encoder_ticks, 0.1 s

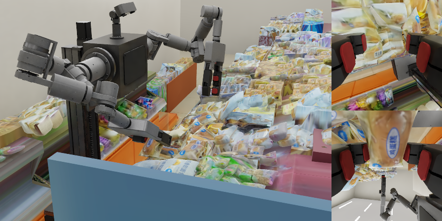R joints 48 26 -62 -118 -18 -37 -87, 279 -201 159, 11 81 -58, -99 10 -5, 76. L joints -153 -49 117 -106 -89 125 -44, 370 410 206, 0 -26 -97, -26 -93 25, 106. Camera 853 -1681 880, -32 88 -34, 94 34 0
2593,2343,1342,708,1843,1626,1054,76,311,1488,3381,840,1034,3468,1552,106

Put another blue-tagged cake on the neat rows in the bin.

2520,2256,1334,740,1809,1613,944,75,311,1488,3381,840,1034,3468,1552,106
